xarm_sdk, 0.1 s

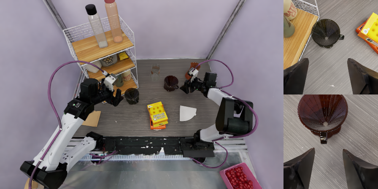R 379 -266 109, 64 60 -48, 68 -73 -1, 51. L 242 167 247, 66 -56 -51, -64 -76 1, 67. Camera -112 15 855, 49 2 -87, -1 -100 -3
right.set_servo_cartesian([378.6, -266.1, 108.9, -178.8, -61.2, 41.9])
right.set_gripper_position(506)
left.set_servo_cartesian([242.4, 167.2, 246.6, 179.3, -59.3, -39.5])
left.set_gripper_position(662)

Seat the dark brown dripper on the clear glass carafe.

right.set_servo_cartesian([373.5, -257.1, 116.8, -179.0, -62.6, 44.5])
right.set_gripper_position(498)
left.set_gripper_position(672)
